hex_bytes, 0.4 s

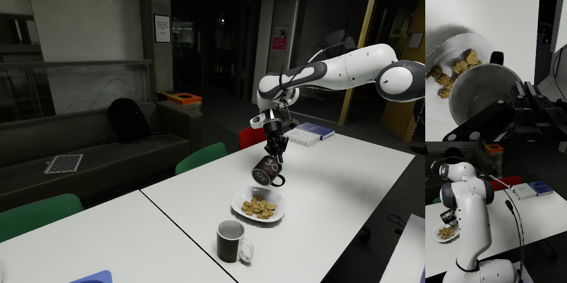R 276 430 841, 11 73 -68, 42 -65 -63, 6. Camera 629, 1 39 92, 100 -3 0

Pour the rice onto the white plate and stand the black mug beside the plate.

970730812AF7D24AD4FF0
